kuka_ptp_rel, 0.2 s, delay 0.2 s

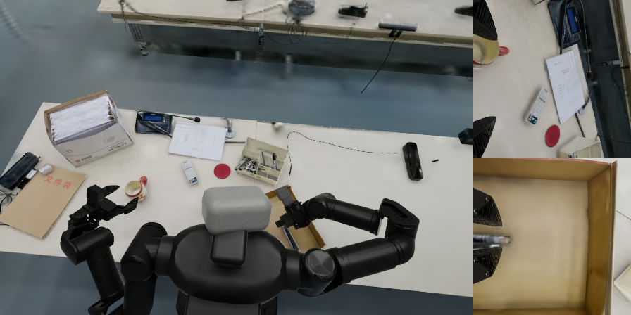R joints 99 -110 -65 -130 -109 40 -43, 258 -221 60, 14 10 -98, 53 -85 -1, 26. L joints 33 8 61 -141 0 44 -77, 270 447 238, 76 -30 -58, -39 -92 -4, 92. Camera -86 -15 1304, 47 3 -88, 10 -99 2

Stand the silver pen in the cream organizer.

R: PTP_REL {A1 -0.02, A2 0.10, A3 0.00, A4 0.04, A5 0.05, A6 -0.01, A7 0.15}
R: GRIP(27.4)
